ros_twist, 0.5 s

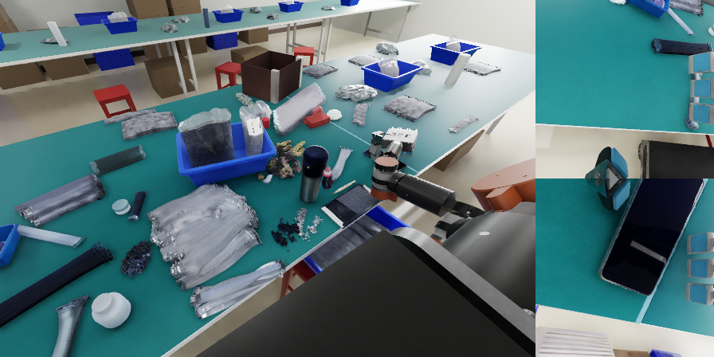R 511 -874 23, -13 -5 -99, 16 98 -7, 93, tips -100 -48 145, -132 -158 144, -105 -176 142, -77 -194 139. L 289 569 192, 29 18 -94, 68 -73 7, 102, tips -103 47 144, -132 166 143, -104 184 141, -73 195 139. Base. Head -32 44. Camera 119 -31 649, 61 -38 -69, -53 -85 1

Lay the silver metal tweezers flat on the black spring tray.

right_twist: {linear: {x: 0.000, y: 0.001, z: 0.007}, angular: {x: 0.00, y: 0.00, z: 0.00}}
right_gripper: {position: 0.102}
right_thumb: {thumb_x: 0.000, thumb_y: 0.003, thumb_z: 0.001}
right_index: {index_x: -0.007, index_y: -0.009, index_z: -0.001}
right_middle: {middle_x: -0.006, middle_y: -0.010, middle_z: -0.001}
right_ring: {ring_x: -0.006, ring_y: -0.010, ring_z: -0.001}
left_twist: {linear: {x: 0.000, y: 0.000, z: 0.000}, angular: {x: 0.00, y: 0.00, z: 0.00}}
left_gripper: {position: 0.102}
left_thumb: {thumb_x: 0.000, thumb_y: 0.000, thumb_z: 0.000}
left_index: {index_x: 0.000, index_y: 0.000, index_z: 0.000}
left_middle: {middle_x: 0.000, middle_y: 0.000, middle_z: 0.000}
left_ring: {ring_x: 0.000, ring_y: 0.000, ring_z: 0.000}
cmd_vel: {linear: {x: 0.000, y: 0.000}, angular: {z: 0.000}}
head: {pan: 0.00, tilt: 0.00}
